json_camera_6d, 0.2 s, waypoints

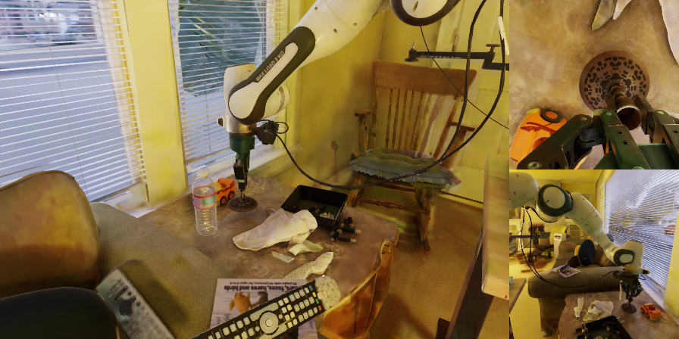R -35 42 972, 1 92 40, -14 39 -91, 26. Camera 544, -1 -91 -40
{"arm": {"position": [-0.035, 0.042, 0.972], "rotation": [0.990, 0.047, -0.130, -0.139, 0.394, -0.909], "gripper": 0.026}}

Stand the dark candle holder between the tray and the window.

{"arm": {"position": [-0.035, 0.043, 0.974], "rotation": [0.990, 0.044, -0.136, -0.142, 0.395, -0.908], "gripper": 0.000}}
